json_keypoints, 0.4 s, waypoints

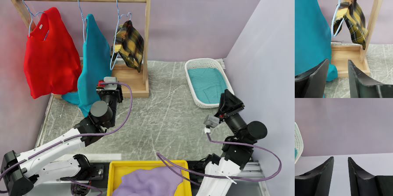R 223 -305 374, 90 43 8, -7 -4 100, 29. L 290 141 353, 100 -2 9, -2 -100 -1, 35. Camera -173 29 974, 53 -4 -85, -2 -100 4
{"right": {"points": [115.0, -356.0, 364.3, 224.7, -303.6, 349.2, 221.3, -305.6, 398.4]}, "left": {"points": [170.7, 143.6, 342.0, 289.7, 114.1, 353.0, 290.6, 168.8, 353.4]}}

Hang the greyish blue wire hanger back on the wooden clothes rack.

{"done": true}
